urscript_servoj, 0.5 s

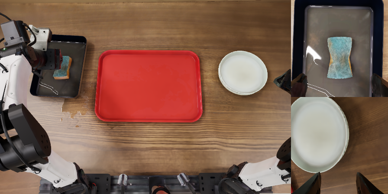R joints -41 100 75 -53 -24 -11, 321 -432 131, 41 19 -89, -38 -86 -35, 40. L joints 18 104 80 -40 9 20, 421 362 137, 46 -2 -89, -3 -100 0, 71. Camera 24 26 907, 31 0 -95, -1 -100 -1
servoj([-0.7101, 1.7415, 1.3137, -0.9294, -0.4178, -0.1933]) # right
rq_move(148) # right
servoj([0.3172, 1.8175, 1.3893, -0.7013, 0.1579, 0.3409]) # left
rq_move(63) # left

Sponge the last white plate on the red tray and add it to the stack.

halt
